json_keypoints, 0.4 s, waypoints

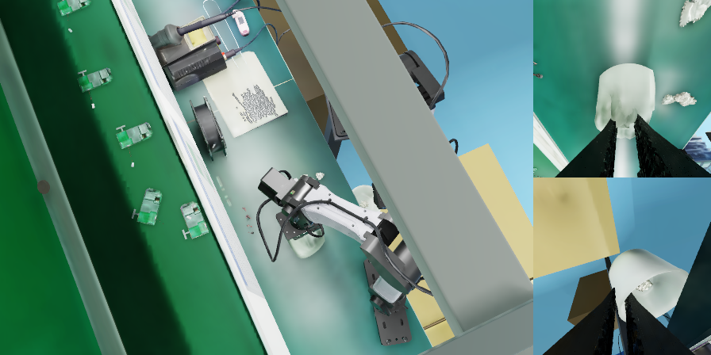R -48 3 -50, 27 -9 -96, 96 5 27, 13. L 164 62 39, -4 3 -100, -96 -27 3, 23. Camera 279 365 1438, -4 -30 -95, -99 16 -1
{"right": {"points": [-81.2, 13.0, 64.8, -64.3, 1.8, -54.7, -32.1, 3.6, -45.6]}, "left": {"points": [168.2, 58.2, 159.3, 143.0, 55.8, 40.0, 184.7, 67.2, 38.8]}}

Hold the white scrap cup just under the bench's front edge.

{"right": {"points": [-77.9, 11.9, 61.5, -57.9, 1.6, -57.3, -29.9, 3.8, -49.2]}, "left": {"points": [171.3, 54.8, 154.5, 150.7, 51.4, 34.7, 189.1, 61.7, 34.4]}}
